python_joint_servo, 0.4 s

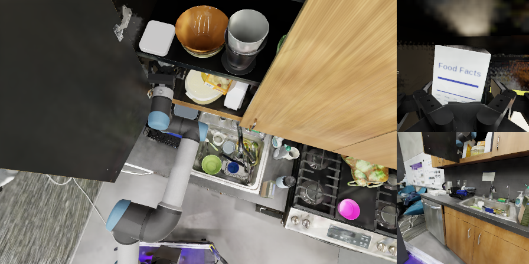R joints -184 -46 46 -180 -80 0, 943 106 919, 100 10 0, 10 -100 0, 85. Camera 444 -122 1686, 26 6 -96, 20 -98 -1
arm.servo_j([-3.217, -0.800, 0.807, -3.148, -1.399, -0.003])
arm.gripper.move(0.085)

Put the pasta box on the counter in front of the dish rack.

arm.servo_j([-3.219, -0.787, 0.788, -3.142, -1.405, -0.003])
arm.gripper.move(0.045)
